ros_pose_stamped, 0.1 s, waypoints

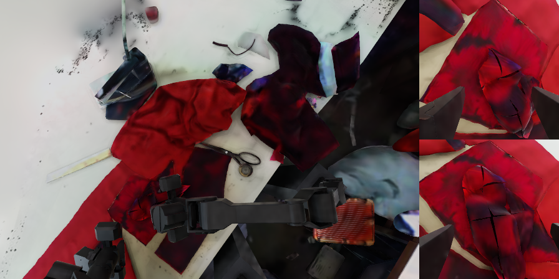R 395 188 123, 45 45 -77, 79 -61 10, 86. L 432 346 119, 30 -28 -91, 60 -68 41, 59. Camera 354 12 836, 10 -11 -99, -74 -67 0
right_pose: {position: {x: 0.3953, y: 0.1882, z: 0.1228}, orientation: {x: -0.838, y: -0.429, z: -0.320, w: 0.102}}
right_gripper: {position: 0.0857}
left_pose: {position: {x: 0.4324, y: 0.3463, z: 0.1188}, orientation: {x: 0.912, y: 0.351, z: 0.092, w: 0.191}}
left_gripper: {position: 0.0586}

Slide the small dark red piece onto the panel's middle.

right_pose: {position: {x: 0.3950, y: 0.1887, z: 0.1224}, orientation: {x: -0.839, y: -0.427, z: -0.322, w: 0.102}}
left_pose: {position: {x: 0.4247, y: 0.3530, z: 0.1449}, orientation: {x: 0.924, y: 0.318, z: 0.118, w: 0.178}}
left_gripper: {position: 0.0860}
